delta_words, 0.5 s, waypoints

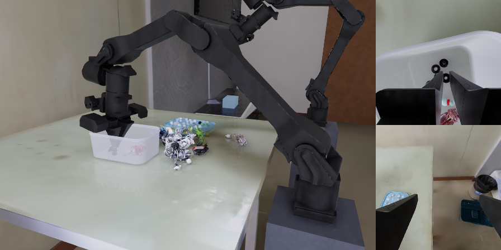R 162 -2 1143, -69 65 33, 43 0 90, 86. L -195 250 704, -13 99 9, 54 -1 84, 9. Camera 280, 0 28 96, 100 0 0

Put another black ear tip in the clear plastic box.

L up 2 away 1 open 11
